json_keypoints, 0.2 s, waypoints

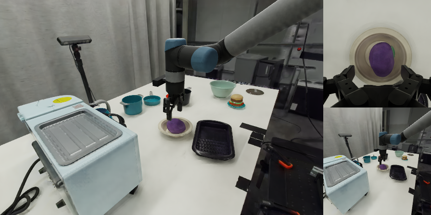R 582 -39 100, 0 0 -100, -1 -100 0, 85. Camera 288 501 446, 50 -74 -45, -84 -54 -3
{"arm": {"points": [582.0, -38.9, 220.0, 582.7, 13.4, 99.9, 582.0, -91.6, 100.1]}}

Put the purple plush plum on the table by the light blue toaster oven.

{"arm": {"points": [580.9, -48.8, 188.1, 579.1, 4.3, 68.4, 582.2, -100.6, 67.8]}}
